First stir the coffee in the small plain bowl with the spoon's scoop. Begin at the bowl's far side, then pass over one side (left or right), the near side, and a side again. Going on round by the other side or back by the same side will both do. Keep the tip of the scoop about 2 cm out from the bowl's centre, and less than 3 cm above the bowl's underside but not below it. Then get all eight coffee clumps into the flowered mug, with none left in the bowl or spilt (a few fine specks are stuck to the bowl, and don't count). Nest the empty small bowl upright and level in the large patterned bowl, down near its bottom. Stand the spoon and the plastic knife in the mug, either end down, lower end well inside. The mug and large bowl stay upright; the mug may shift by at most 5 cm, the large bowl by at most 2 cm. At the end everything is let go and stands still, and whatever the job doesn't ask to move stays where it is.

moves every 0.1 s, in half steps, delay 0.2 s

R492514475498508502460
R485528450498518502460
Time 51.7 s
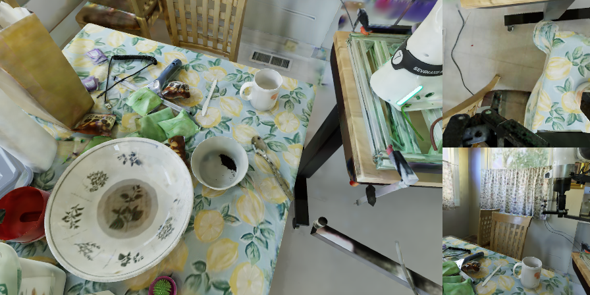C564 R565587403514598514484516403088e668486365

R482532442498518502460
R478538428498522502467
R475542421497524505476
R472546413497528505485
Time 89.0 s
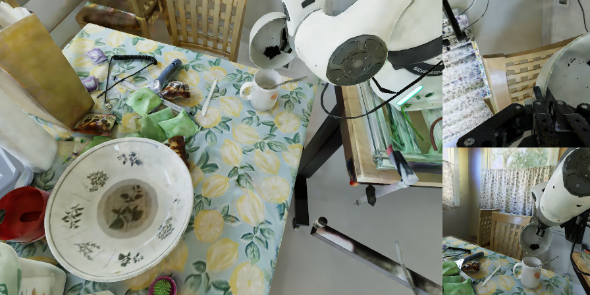C564 R542595386499542591473587459006e619481359

R490518455523498509494
R492514455525496509494
R492508455528496510494
R492506457530494510494
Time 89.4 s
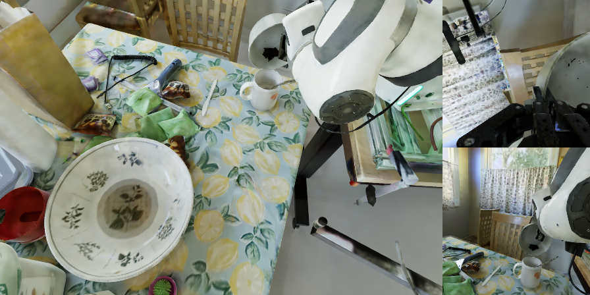C564 R542595382499529596470591472006e598486372

R492504457530494512494
R494504456532492512494
R494504456532492512494
R493504463526492511494
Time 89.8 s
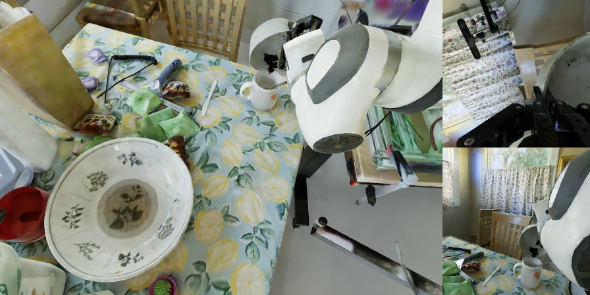C564 R542595377499516599468593484006e584495372

R492506469521494509494
R489502479513494508494
R488500488509494509494
R489496491507492509494
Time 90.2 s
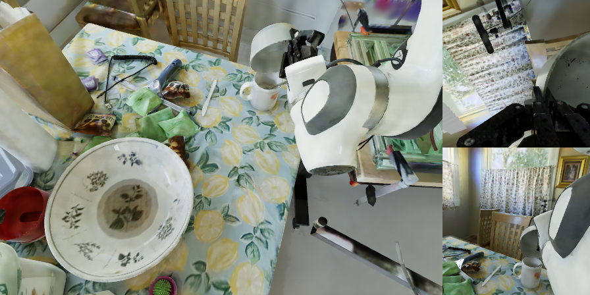C564 R543596372499506600467594494006e576502368

R491494493507492509494
R491492505497492506494
R488492518484492504494
R487490538468492500494
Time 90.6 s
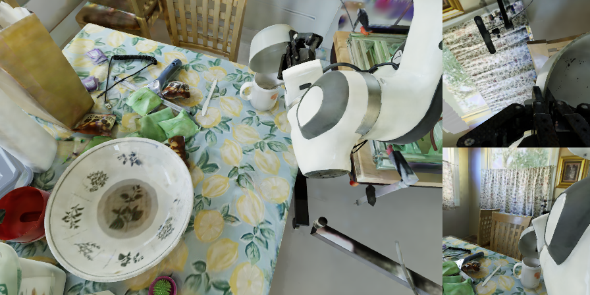C564 R542596372500504600466594496006e575503368

R486486557455492496494
R486474575451492495494
R492466584451490495494
R502466585455490494494
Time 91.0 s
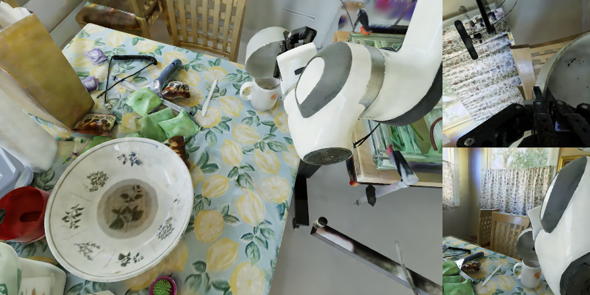C564 R539599376501526597467591476006e585495372

R507464568474488500494
R500446575483488506494
R500442557495488509494
R502456554487490506494
